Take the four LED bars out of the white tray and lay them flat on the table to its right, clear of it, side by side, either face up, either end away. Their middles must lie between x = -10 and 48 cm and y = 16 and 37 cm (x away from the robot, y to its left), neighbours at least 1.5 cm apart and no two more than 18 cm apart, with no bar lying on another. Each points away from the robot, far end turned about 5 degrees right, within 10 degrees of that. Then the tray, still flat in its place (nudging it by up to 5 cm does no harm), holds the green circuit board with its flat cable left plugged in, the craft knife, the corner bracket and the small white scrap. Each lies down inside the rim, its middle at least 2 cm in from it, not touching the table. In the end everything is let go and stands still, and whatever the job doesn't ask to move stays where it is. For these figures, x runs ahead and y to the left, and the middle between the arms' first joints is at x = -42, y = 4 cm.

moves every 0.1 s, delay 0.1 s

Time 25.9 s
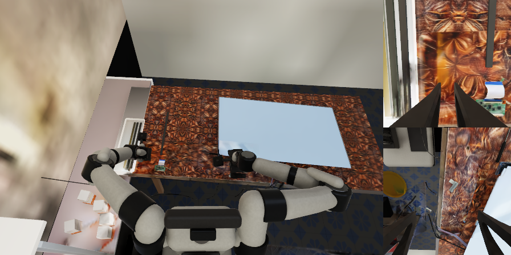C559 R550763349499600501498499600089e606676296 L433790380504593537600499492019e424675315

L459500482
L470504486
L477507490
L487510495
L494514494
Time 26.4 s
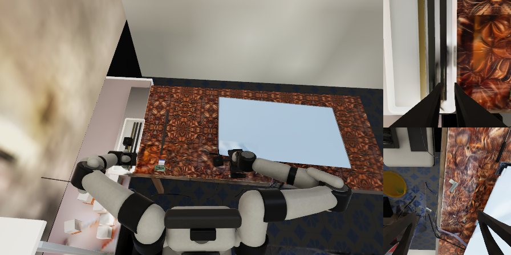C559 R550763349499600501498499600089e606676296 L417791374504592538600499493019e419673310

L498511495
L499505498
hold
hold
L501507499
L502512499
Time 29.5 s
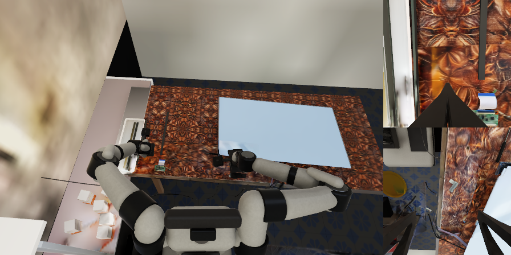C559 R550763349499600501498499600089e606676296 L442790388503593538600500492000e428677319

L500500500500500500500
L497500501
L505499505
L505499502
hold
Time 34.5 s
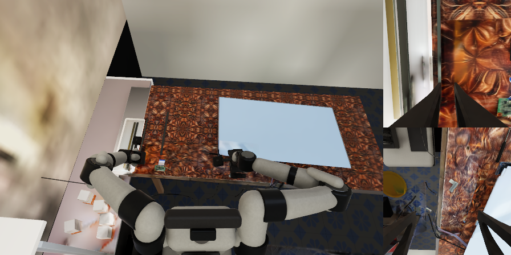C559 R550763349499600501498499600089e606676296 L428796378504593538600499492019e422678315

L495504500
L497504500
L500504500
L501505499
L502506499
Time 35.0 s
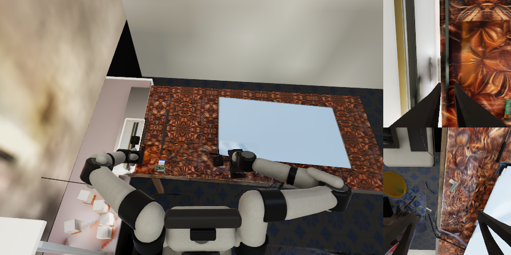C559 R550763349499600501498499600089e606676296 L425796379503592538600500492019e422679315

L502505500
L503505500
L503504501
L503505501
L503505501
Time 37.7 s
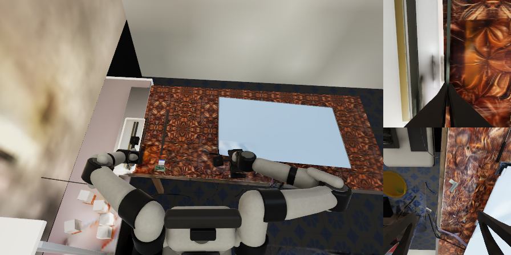C559 R550763349499600501498499600089e606676296 L424797379503592538600500491003e423680315

L504499499
L506499499
L509499499
L511500499
L512500499
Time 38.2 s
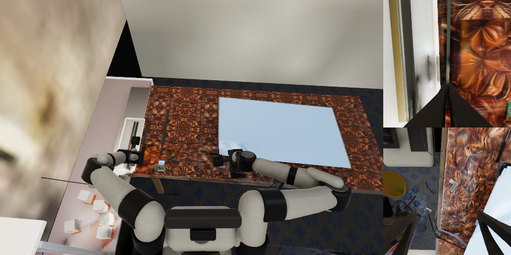C559 R550763349499600501498499600089e606676296 L426797379504592538600500490003e423680315

L512500499
L512500499
L508500499
L505500500
L503500500
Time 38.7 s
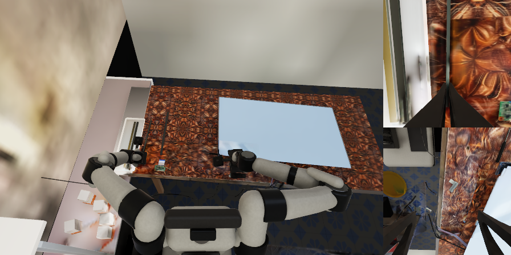C559 R550763349499600501498499600089e606676296 L429797379504593537599500490004e423680316

L503500500
L503500500
L503500500
L502500500
L502500500
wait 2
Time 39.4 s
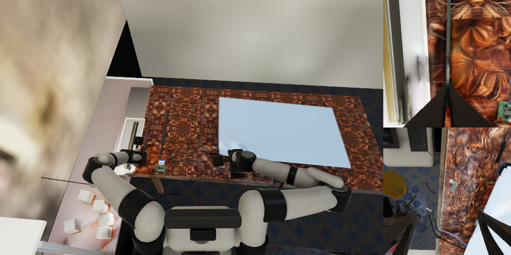C559 R550763349499600501498499600089e606676296 L429797379504593537600500490004e423680316

hold
hold
hold
L500500500500499501514
L500500499500500501509
L497499500
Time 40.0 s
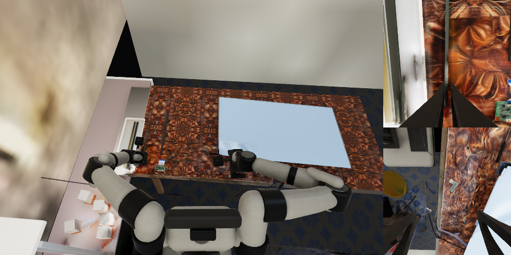C559 R550763349499600501498499600089e606676296 L431798378504593537600499490011e424680316

L493497502
L495497502
L497498502
L497500501
L497503501
L498503501
L500502501
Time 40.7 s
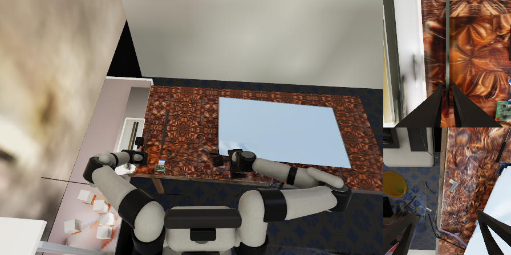C559 R550763349499600501498499600089e606676296 L430798378504593537600500490013e424680316

L502502500500500499486
L501501501501500499486
hold
hold
hold
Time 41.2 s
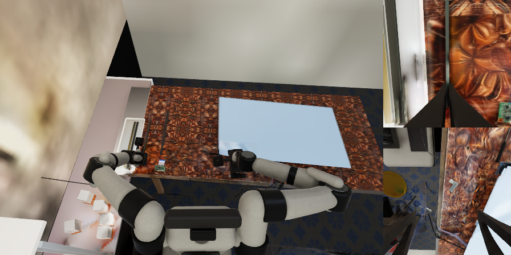C559 R550763349499600501498499600089e606676296 L430799378504593537600500491003e424681316

hold
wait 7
L504490501499500497497
L506479503499500494497
L516482512498499481497
L522487524499498471497
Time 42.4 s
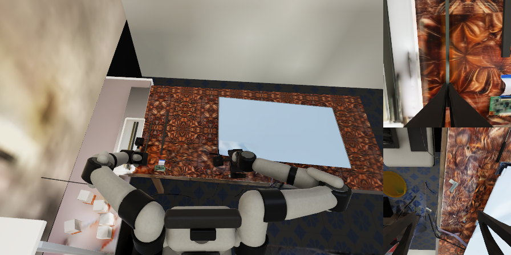C559 R550763349499600501498499600089e606676296 L433796378513593535599490489003e423680316

L522495524498498469497
L521504514495499471497
L520506510495499475497
L522503512497499479497
L516504509497500485497
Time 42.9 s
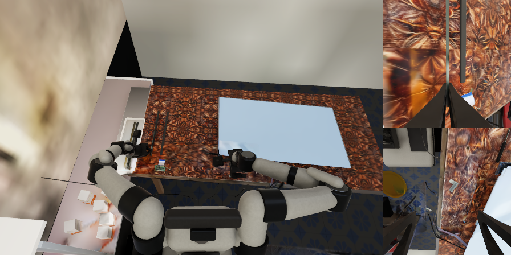C559 R550763349499600501498499600089e606676296 L443794389556576534582443492003e424687319

L511509506497500490497
L506511502498500496497
L505510500
L502505501
L500502503
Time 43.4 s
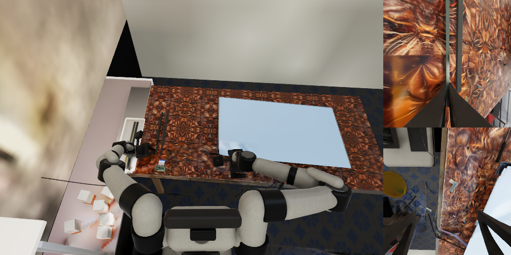C559 R550763349499600501498499600089e606676296 L448798390565569532574433495003e428695322

L499501503
L500501502
hold
hold
hold
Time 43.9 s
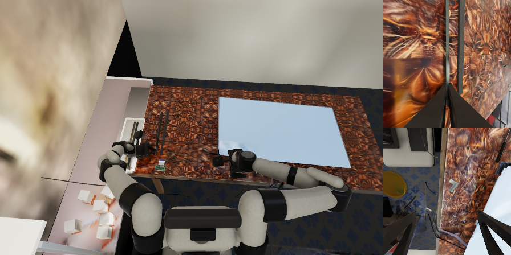C559 R550763349499600501498499600089e606676296 L447799391565569533574433494003e429696322

hold
L499500500500500500514
L498499500500500500507
L495497500500500500509
L491495500
L485486500
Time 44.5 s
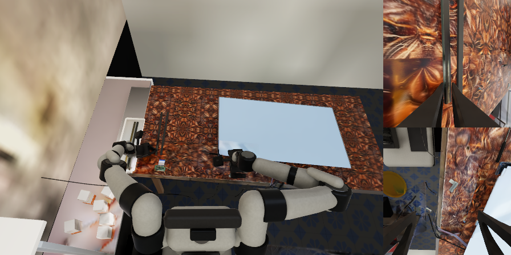C559 R550763349499600501498499600089e606676296 L448799391565568532574433494012e429695322

L480477500500500502500
L466475493502500512500
L456477486504499520500
L446485480505498528500
L441489477505498532500
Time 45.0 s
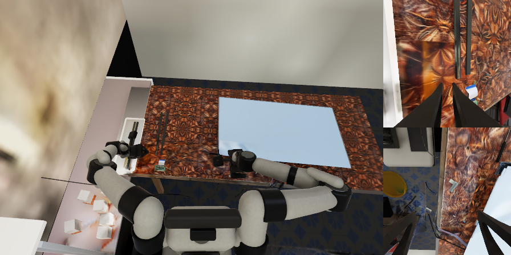C559 R550763349499600501498499600089e606676296 L431793383546583532588454493013e422684316

L448491479505499530500
L454493480504500527500
L465496485503500521500
L473499490502499516500e493498491
L485503497502499509500e495504495
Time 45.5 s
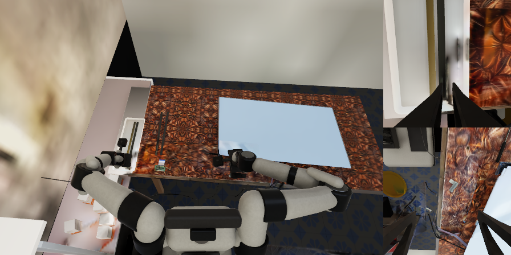C559 R550763349499600501498499600089e606676296 L412792373509593536599494491013e418676309

L493508498501499503500
L496508495
L496502499
L498497503
L497497503
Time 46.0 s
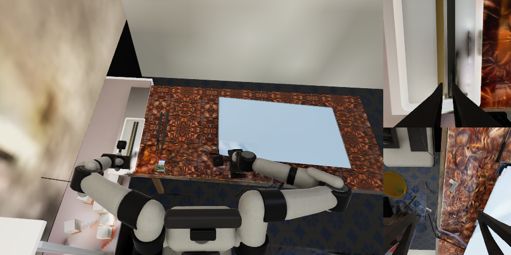C559 R550763349499600501498499600089e606676296 L409795371505593536600498492013e417677308

L497497503
L497497503
L498497502
L498498501
hold
hold
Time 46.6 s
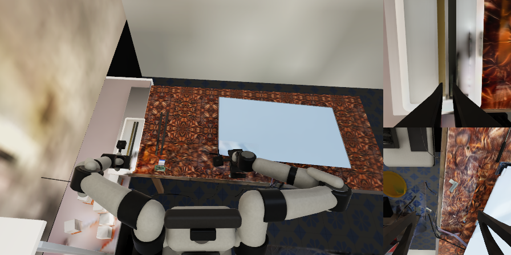C559 R550763349499600501498499600089e606676296 L409795372504593536600499492013e417678308

L501504501
L502509501501500501500
L501510500
L504512497
L502509498
L501507499
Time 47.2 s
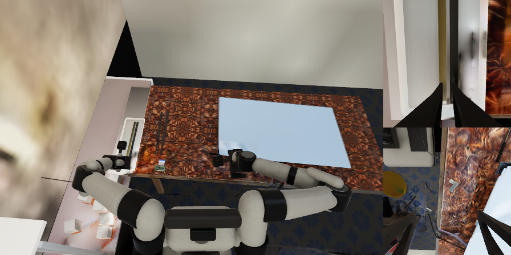C559 R550763349499600501498499600089e606676296 L409797372503593538600500492013e417679309

L501505500
L502504500
L503504499
L503504499
L503504499499500499534
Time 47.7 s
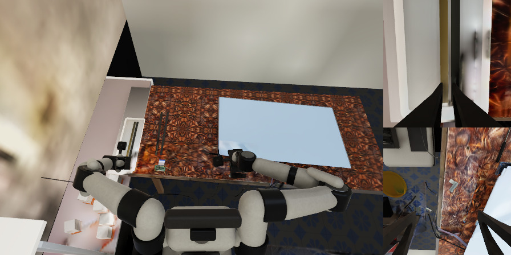C559 R550763349499600501498499600089e606676296 L408798372502592538600501492014e417680310

L503504498499500499534
L505504497499501499521
L504503497
L504503498
L504502498
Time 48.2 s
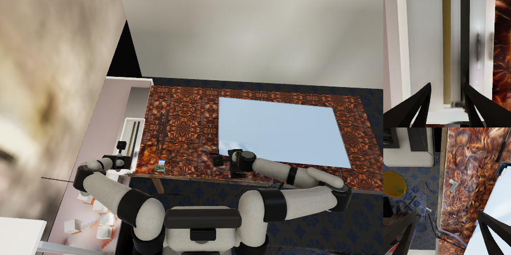C559 R550763349499600501498499600089e606676296 L407798373502592538600501493046e417680310

L503502498
L503495499
L503489499
L499485500
L490484501
L483485505501498502477
L484491505501498501477
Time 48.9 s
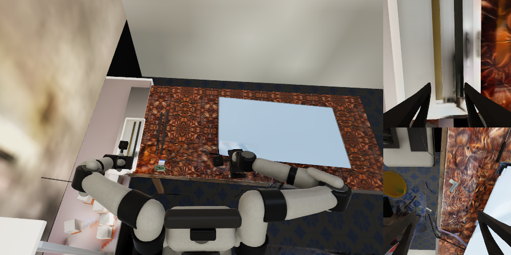C559 R550763349499600501498499600089e606676296 L410796372504593537600499491041e417678309

L486494504501499501488
L486494504
L490494504
L491494504
L492495503
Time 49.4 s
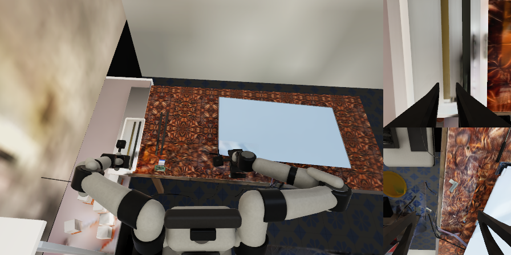C559 R550763349499600501498499600089e606676296 L408795373504593537600500491023e417678309

L491495502
L492495502
L492495503
L494495502
L496497501
L498498501
L499499501
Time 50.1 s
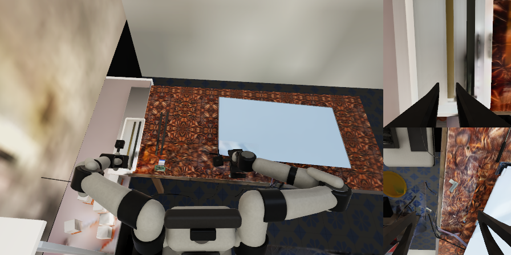C559 R550763349499600501498499600089e606676296 L406795373503593537600500492023e417678309

L499499501
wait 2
L503502501500499499500
L507505501
L506508500
L504510498
L503509498
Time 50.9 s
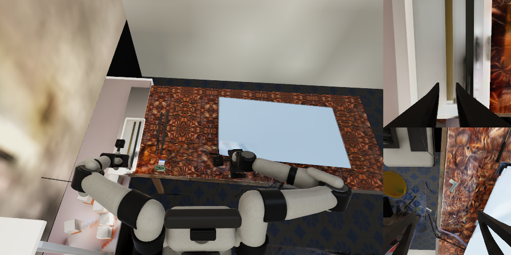C559 R550763349499600501498499600089e606676296 L407795373503593538600500492023e417678309

L502507499
L501505501
L502505501
L503505501
L503504501
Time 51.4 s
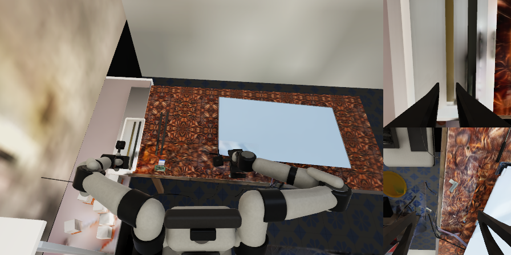C559 R550763349499600501498499600089e606676296 L407798373503593537600500492023e417680310

L503504501
L502504501
L502504501500499500476
L503503501500499500476
L503503500500499500489
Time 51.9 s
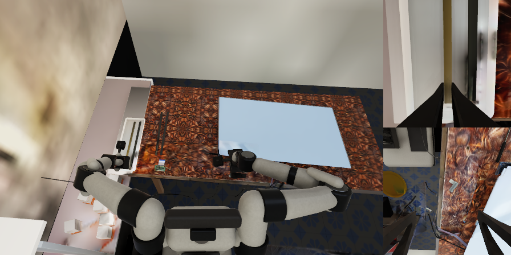C559 R550763349499600501498499600089e606676296 L407798373503593537600500492005e417681310

L502503499
L502503499
L502503499
L502502499
L502502499
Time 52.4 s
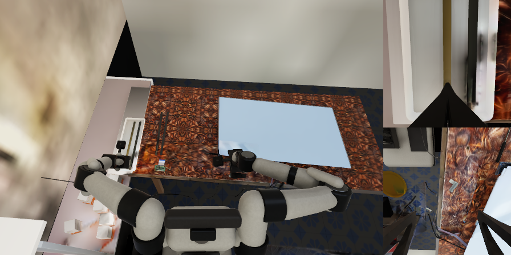C559 R550763349499600501498499600089e606676296 L407798373502593537600500493000e417681310

L502502499
L501502499
L501502499
L501501499
L502501499
hold
L504492499
L507484499
L512484499500501499527
L511485503501500501527
L508490501501499502521
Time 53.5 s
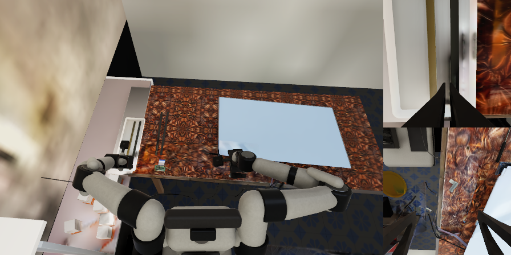C559 R550763349499600501498499600089e606676296 L413796373504593537600498492014e417679310

L509494499
L502495501
L497494503
L495494503
L495494503
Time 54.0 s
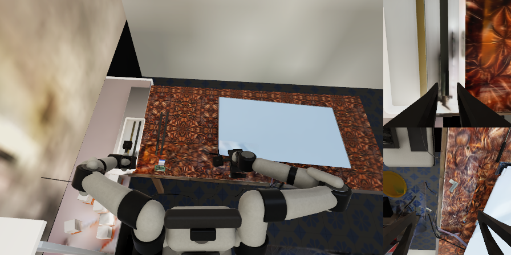C559 R550763349499600501498499600089e606676296 L416796371504593536600499493026e417678309

L496494503
L495494503
L497495502
L498498501
hold
hold
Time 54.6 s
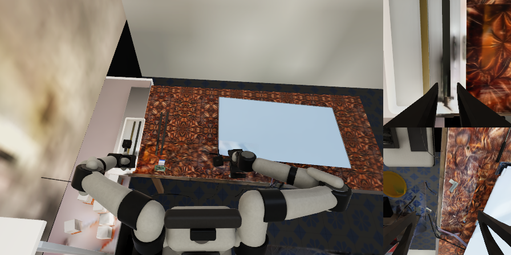C559 R550763349499600501498499600089e606676296 L416795373503593537600500493026e417677309

hold
L499503500
L500507500
L500508500
L501509500
L503507501
L502505502
L501503502
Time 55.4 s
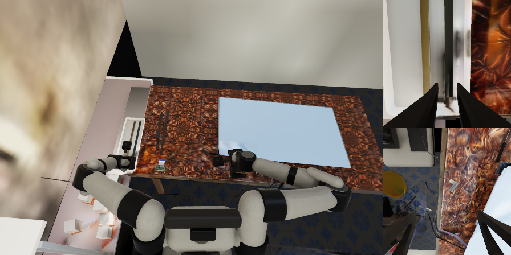C559 R550763349499600501498499600089e606676296 L415797372502593537600500493026e418679310

L501503502
L502504503
L502504503
L503503503
L503503503
